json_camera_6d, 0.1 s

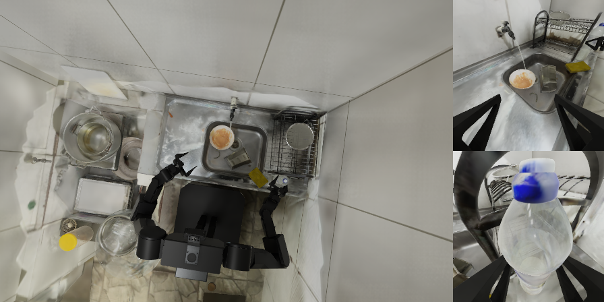R 336 173 1428, 50 -82 29, 86 51 -3, 61. L -207 54 1388, 78 -49 40, 55 83 -5, 91. Camera 1566, 0 -6 -100
{"right": {"position": [0.336, 0.173, 1.428], "rotation": [0.124, -0.269, -0.955, 0.859, 0.511, -0.032], "gripper": 0.061}, "left": {"position": [-0.207, 0.054, 1.388], "rotation": [0.312, -0.259, -0.914, 0.550, 0.834, -0.049], "gripper": 0.091}}

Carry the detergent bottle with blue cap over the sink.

{"right": {"position": [0.335, 0.174, 1.430], "rotation": [0.123, -0.272, -0.954, 0.863, 0.504, -0.033], "gripper": 0.040}, "left": {"position": [-0.207, 0.054, 1.387], "rotation": [0.312, -0.259, -0.914, 0.548, 0.835, -0.050], "gripper": 0.092}}
